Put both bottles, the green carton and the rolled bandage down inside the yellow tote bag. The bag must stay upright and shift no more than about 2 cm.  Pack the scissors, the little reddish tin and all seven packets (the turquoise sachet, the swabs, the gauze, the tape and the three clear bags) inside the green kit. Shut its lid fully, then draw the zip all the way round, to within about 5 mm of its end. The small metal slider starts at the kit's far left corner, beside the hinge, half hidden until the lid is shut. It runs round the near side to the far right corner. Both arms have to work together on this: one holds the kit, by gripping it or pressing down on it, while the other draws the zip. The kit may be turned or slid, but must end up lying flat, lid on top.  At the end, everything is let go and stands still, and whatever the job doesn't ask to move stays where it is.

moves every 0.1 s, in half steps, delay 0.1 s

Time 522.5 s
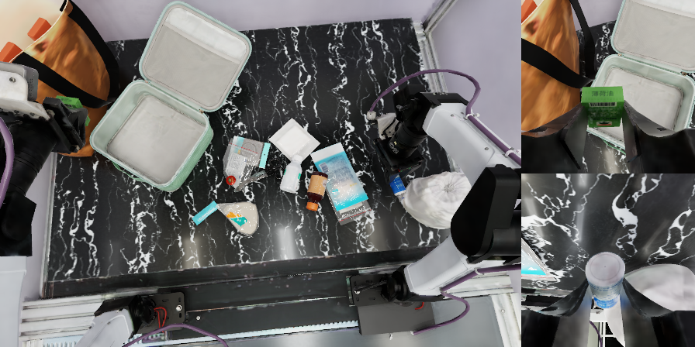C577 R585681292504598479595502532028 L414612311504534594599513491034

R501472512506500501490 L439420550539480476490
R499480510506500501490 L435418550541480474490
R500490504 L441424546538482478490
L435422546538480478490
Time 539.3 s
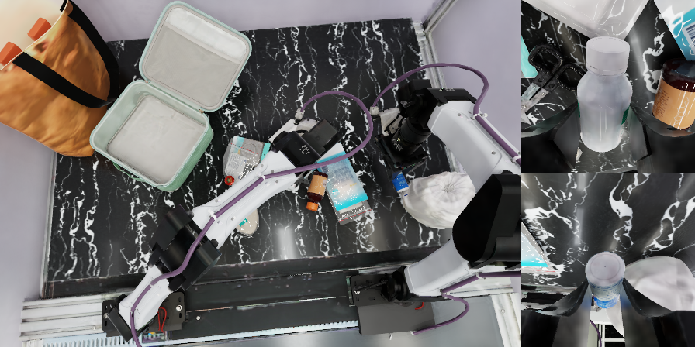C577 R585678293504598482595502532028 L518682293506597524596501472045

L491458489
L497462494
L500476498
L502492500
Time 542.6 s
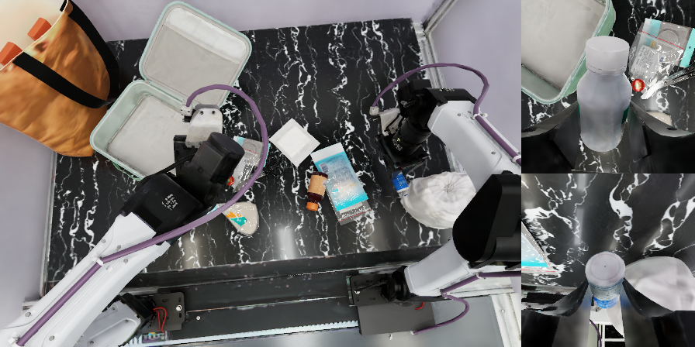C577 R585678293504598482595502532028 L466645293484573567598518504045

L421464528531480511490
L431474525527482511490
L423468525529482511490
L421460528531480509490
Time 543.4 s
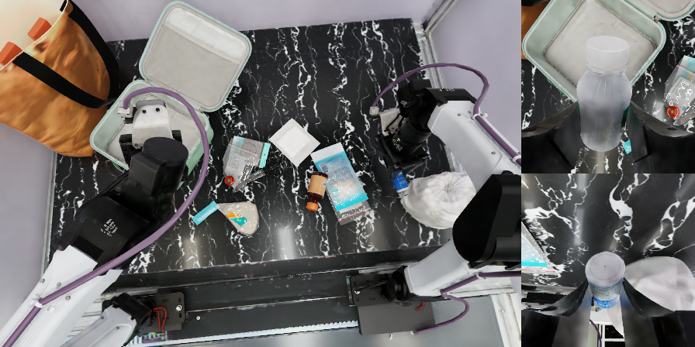C577 R585678293504598482595502532028 L447634295474558577596519518045

L425466525527480511490
L421460526531480509490
L431470523527480509490
L425462523529480509490
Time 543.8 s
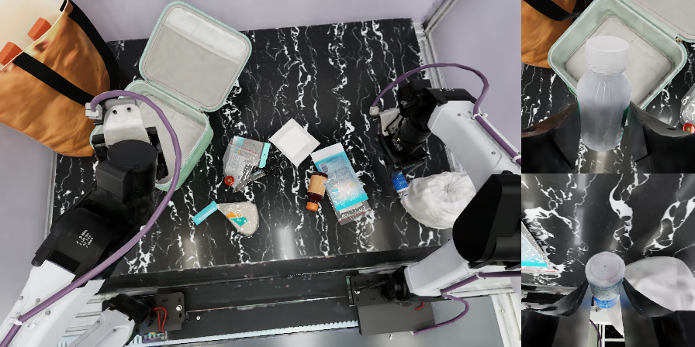C577 R585678293504598482595502532028 L438629296469551580595520524045

L425456527529480509490
L435466526525482507490
L427462523527480507490
L427460523529482507490
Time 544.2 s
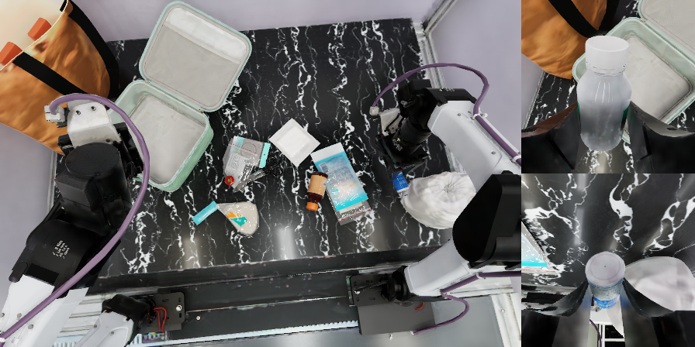C577 R585678293504598482595502532028 L427623297461540583592520534045

L436468522525484507490
L431460523530484505490
L433456526532486505490
L443466525528488505490
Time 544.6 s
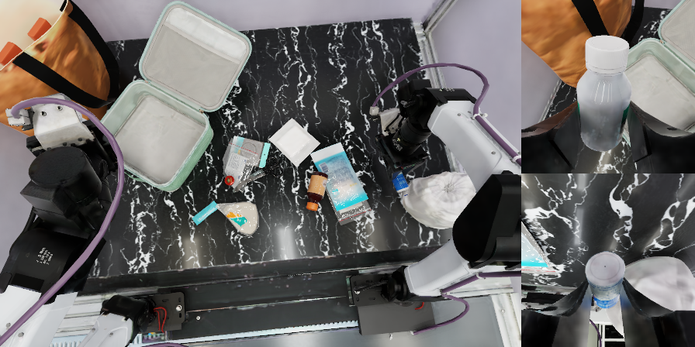C577 R585678293504598482595502532028 L417618298453531583588519543045

L435460524528488505490
L435454526532490505490
L443462525528490505490
L437458524530490505490
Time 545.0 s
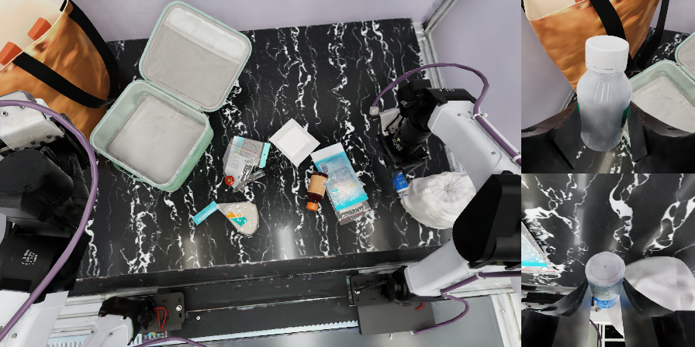C577 R585678293504598482595502532028 L407613299447522582585517550045

L435452526532490505490
L442460522528490505490
L436458522530490505490
L435456526531490507490
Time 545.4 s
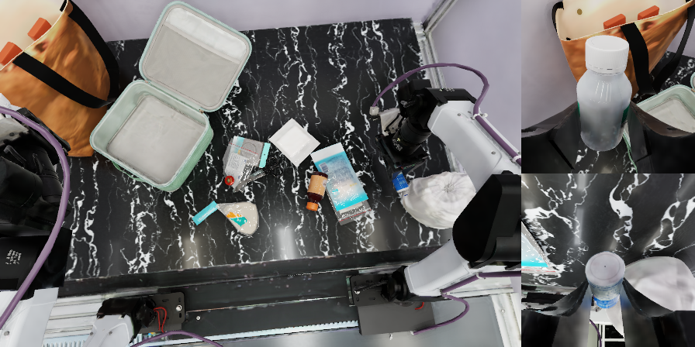C577 R585678293504598482595502532028 L397607299441512580581514557045

L443464525528492505490
L435462526529490507490
L433460528529492507490
L441464526527492507490
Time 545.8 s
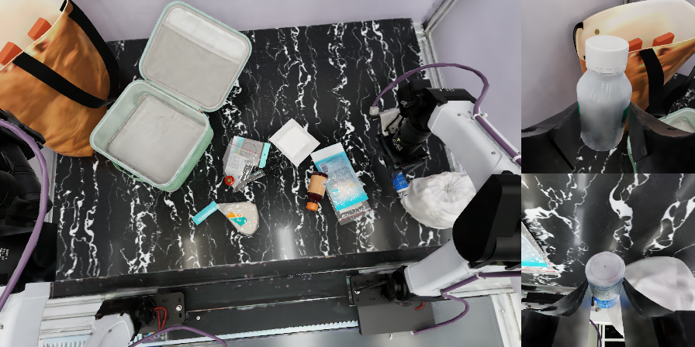C577 R585678293504598482595502532028 L388601299437503577577509563045

L433458526529492507490
L433446526533492507490
L440448522531494507490
L447452545527496507490
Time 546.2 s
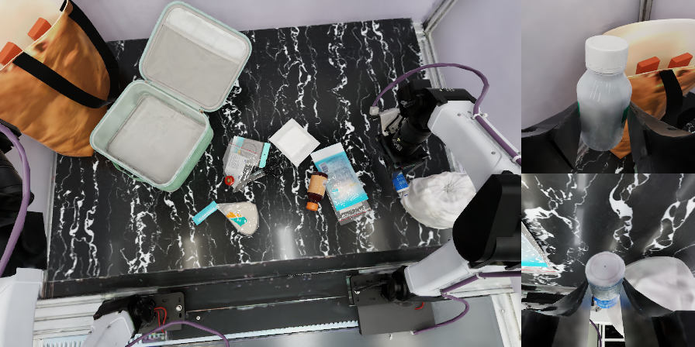C577 R585678293504598482595502532028 L378599301432497573573506568044

L457458566523500506490
L455464586520502504490
L449474589518502504490
L449478587516502504490
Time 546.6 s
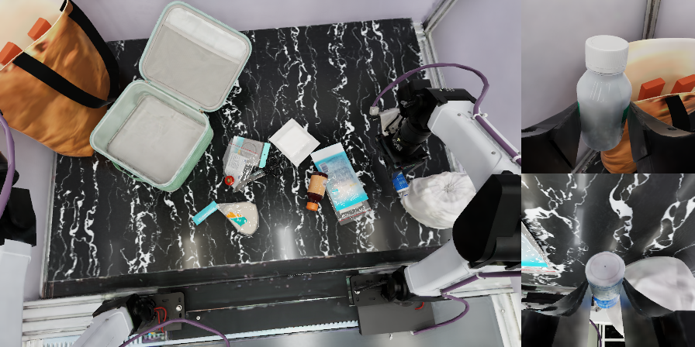C577 R585678293504598482595502532028 L372597309431494572572505569044

L449474585518502504490
L452472582518502504490
L454474576518500504490
L460478560518500504490
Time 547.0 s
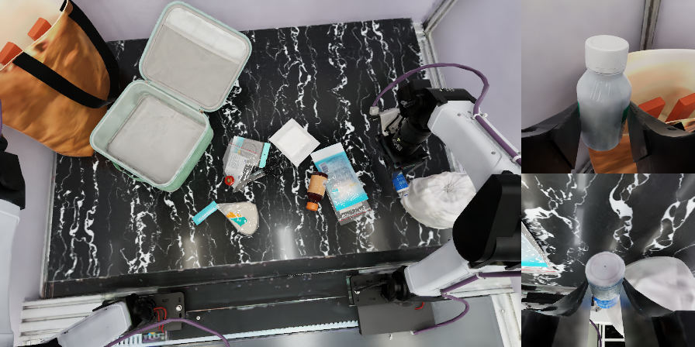C577 R585678293504598482595502532028 L367597320432494573572505569044

L472492539518500502490
L480504522518500502490
L483508512518500502490
L485508511516500502490
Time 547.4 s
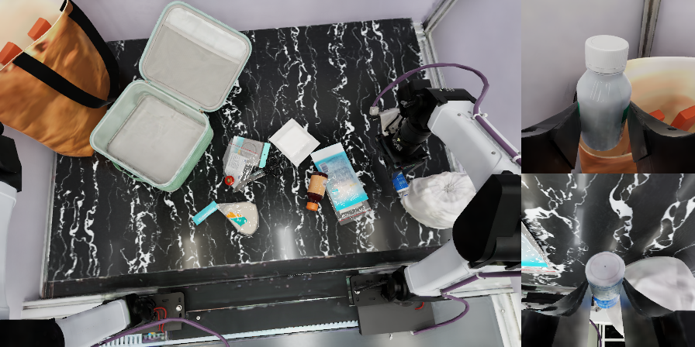C577 R585678293504598482595502532028 L364596326432493573572505569044

L485522511514500501490
L485526511512500501490
L485528511512500499490
L485528511510500499490
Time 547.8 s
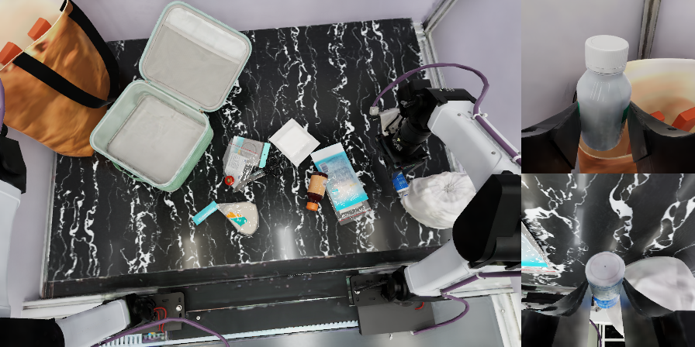C577 R585678293504598482595502532028 L363598326432491573572504569044

L485528511512500499490
L485526511512500499490
L485524511510500499490
L485518511510500499490
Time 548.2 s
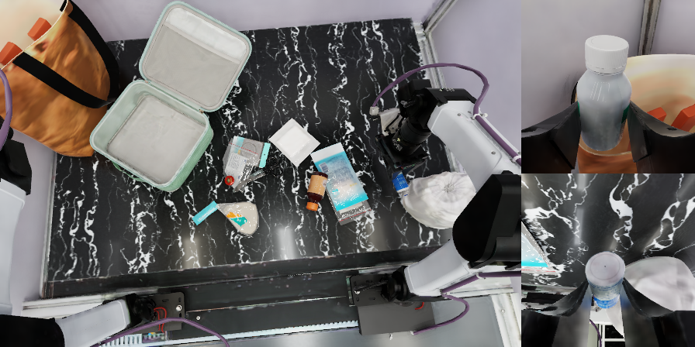C577 R585678293504598482595502532028 L363600326432491573573504569044

L485512511512500499490
L487512509512500499490
L485512509510500499514
L487512509510500499514
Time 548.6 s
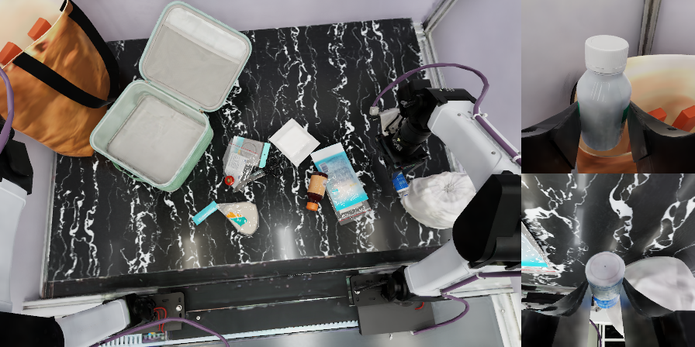C577 R585678293504598482595502532028 L363601326432490572572503569044

L493502507508500501514
L500496504508500501500
L502500502
L502508502
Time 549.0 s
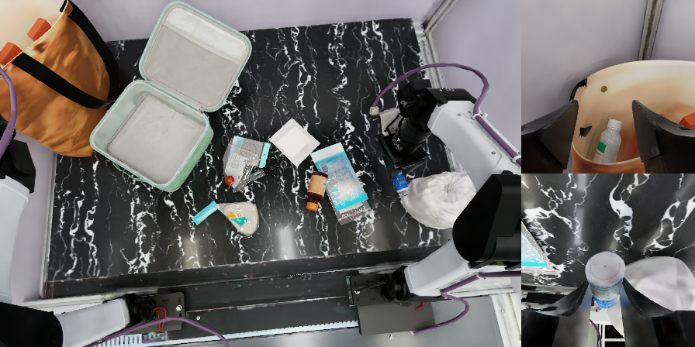C577 R585678293504598482595502532028 L361601327432486572572500569057

L502512502
L502512502
L500512500
L502508500
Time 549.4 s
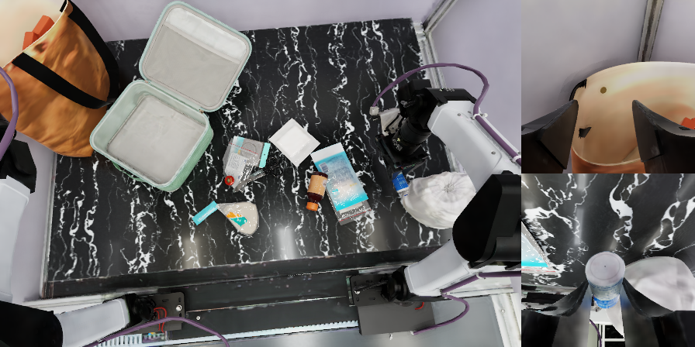C577 R585678293504598482595502532028 L361601327432486572572499569057

L502508500
L500506500
L502504500
L502504500
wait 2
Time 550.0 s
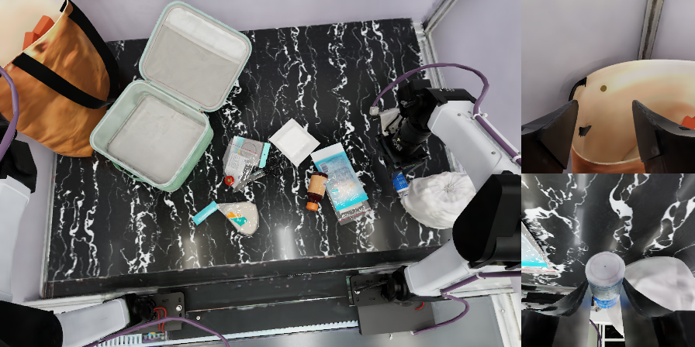C577 R585678293504598482595502532028 L361602327432487572572500569057

hold
hold
L498496498
L498496498
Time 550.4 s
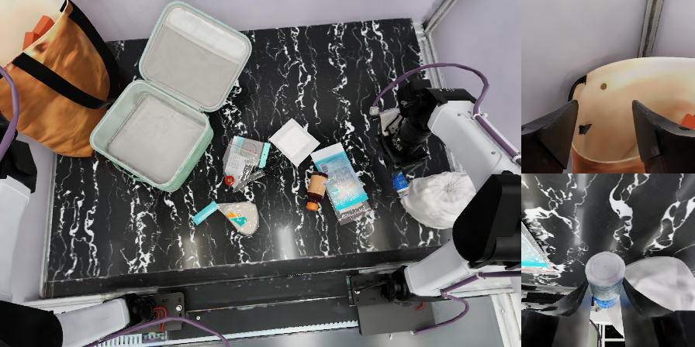C577 R585678293504598482595502532028 L361602327431488572572500569057

L498496498
L500496500
L500496500
L500496500
L500496500
L500496500
L500496500
L500496500
L500496500
L500496500
hold
L500496500
L502470498
L502442496
L512436477
L523442454
L537470429
L546482416
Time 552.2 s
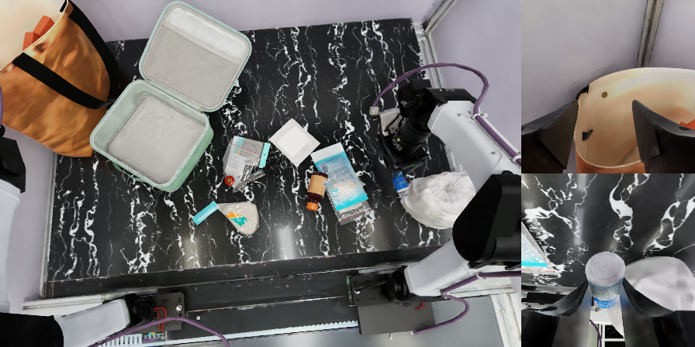C577 R585678293504598482595502532028 L362595325432487572572500569057

L549496412
L546504416
L544510416
L542512418494498499500
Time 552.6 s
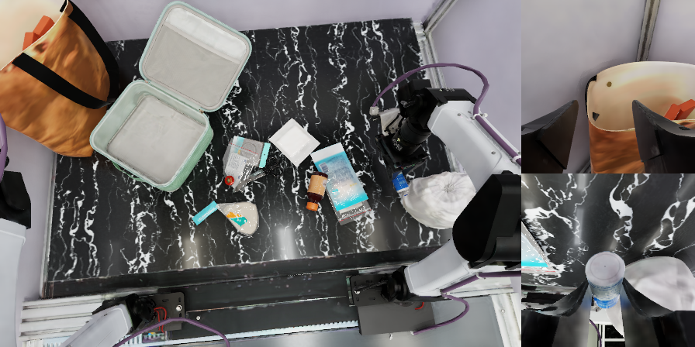C577 R585678293504598482595502532028 L370592312432485572573499568057

L556526439488502499510
L568540463480506496510
L578556484474510495507
L577570490468510495500
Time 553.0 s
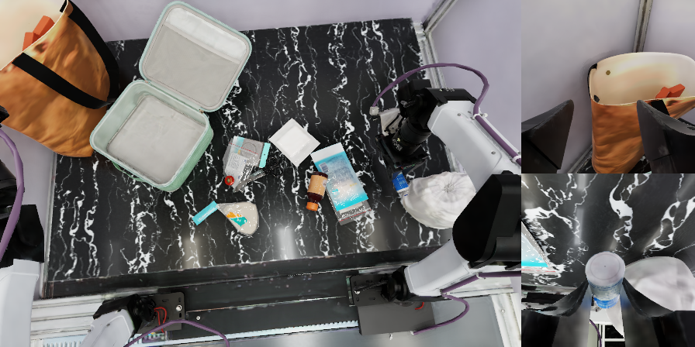C577 R585678293504598482595502532028 L380592303434486574575499566067

L574576485466508495500
L574572481466508495500
L574566479468506497500
L572566479470506497500
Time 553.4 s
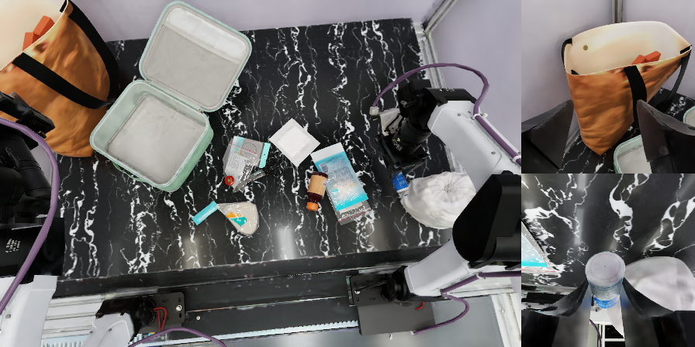C577 R585678293504598482595502532028 L394599303441497581581504559067

L570570479470506497500
L568572479470506495500
L569570477470506495500
L571568477471504493500
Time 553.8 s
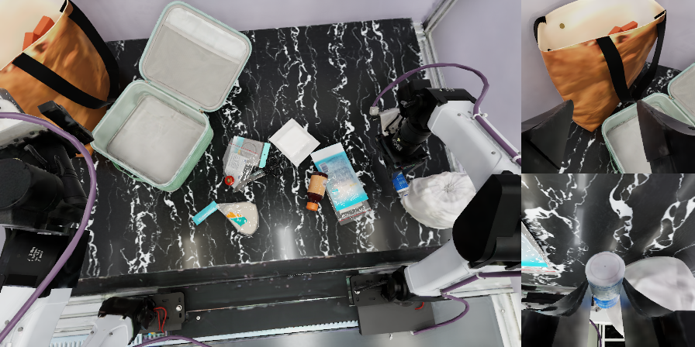C577 R585678293504598482595502532028 L408606302448507585585510552067

L571566477473504493500
L569564477473504493500
L568560479475504493500
L568558483474504495500
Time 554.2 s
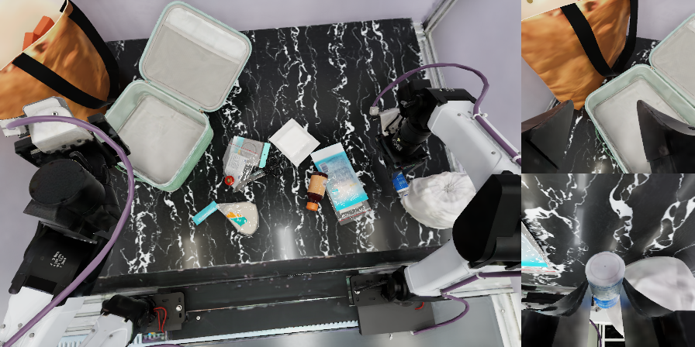C577 R585678293504598482595502532028 L421614300455518587589514543067

L570552483474504495500
L570548483477502494500
L568546483477502494500
L566548482477502494500
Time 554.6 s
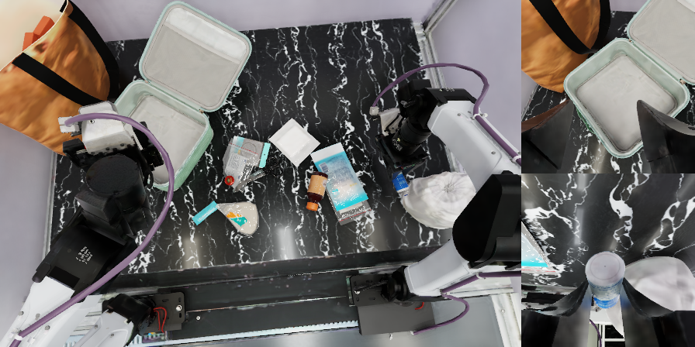C577 R585678293504598482595502532028 L435622299462530588592516535067

L566550480476502496500
L566550480476502496500
L566548480476502496500
L566546480478502498500
